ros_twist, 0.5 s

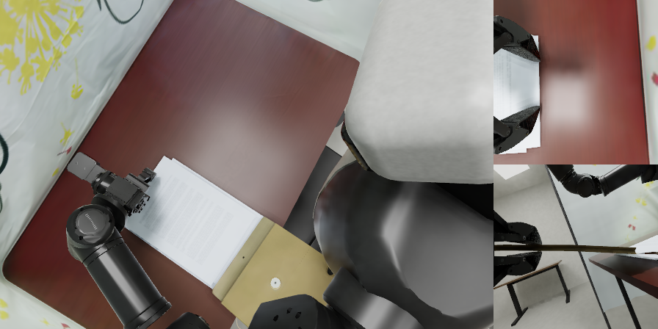R -61 132 103, 2 100 -1, -37 0 -93, 11. L 443 266 7, 20 0 -98, 4 -100 0, 81. Camera 158 168 920, 10 -14 -98, -81 -59 0

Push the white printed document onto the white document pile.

right_twist: {linear: {x: 0.000, y: 0.000, z: 0.000}, angular: {x: 0.00, y: 0.00, z: 0.00}}
right_gripper: {position: 0.000}
left_twist: {linear: {x: 0.041, y: 0.003, z: -0.001}, angular: {x: 0.00, y: 0.00, z: 0.00}}
left_gripper: {position: 0.080}
